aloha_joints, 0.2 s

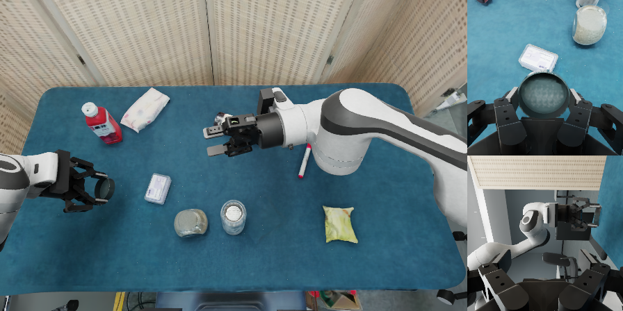R joints -72 75 88 -134 23 135 -63, 445 44 341, -25 97 0, 1 1 -100, 85. L joints 1 -3 26 -148 -40 129 92, 395 344 154, 12 -52 -85, -98 -18 -2, 59. Camera 187 -13 879, 39 1 -92, 2 -100 0
[0.019, -0.053, 0.447, -2.584, -0.698, 2.258, 1.603, 0.69, -1.254, 1.301, 1.536, -2.344, 0.394, 2.364, -1.106, 1.00]

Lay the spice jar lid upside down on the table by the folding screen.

[0.011, -0.007, 0.410, -2.625, -0.535, 2.473, 1.506, 0.23, -1.259, 1.306, 1.531, -2.344, 0.397, 2.361, -1.091, 1.00]
